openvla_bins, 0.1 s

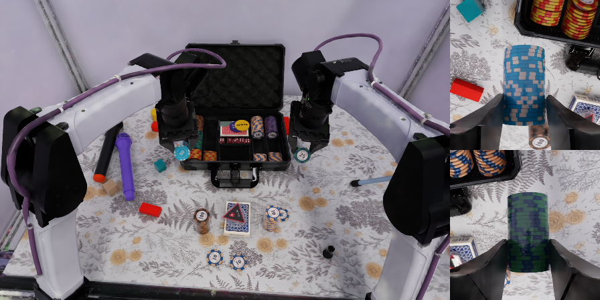R 194 -8 737, 4 36 93, 99 13 -9, 39. L -111 -11 740, -5 35 94, 98 -14 11, 39. Camera 712, 0 -65 -76

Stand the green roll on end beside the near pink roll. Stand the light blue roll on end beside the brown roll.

129 135 125 120 130 133 0 126 137 123 121 126 121 0
